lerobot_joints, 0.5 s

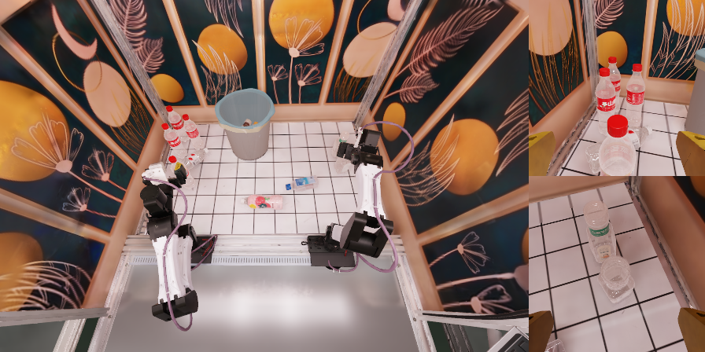R joints -15 68 61 -36 0 0, 337 -404 235, 70 -21 -68, -28 -96 0, 87. L joints 16 14 27 -14 2 -1, 227 359 293, 97 23 -5, 23 -97 1, 87. Camera -211 -42 954, 51 3 -86, 0 -100 -3
{"right_j1.pos": -14.8, "right_j2.pos": 68.2, "right_j3.pos": 61.1, "right_j4.pos": -35.6, "right_j5.pos": -0.3, "right_j6.pos": 0.1, "right_grip.pos": 89, "left_j1.pos": 15.8, "left_j2.pos": 14.3, "left_j3.pos": 26.7, "left_j4.pos": -14.3, "left_j5.pos": 2.2, "left_j6.pos": -0.6, "left_grip.pos": 89}

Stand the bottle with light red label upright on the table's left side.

{"done": true}
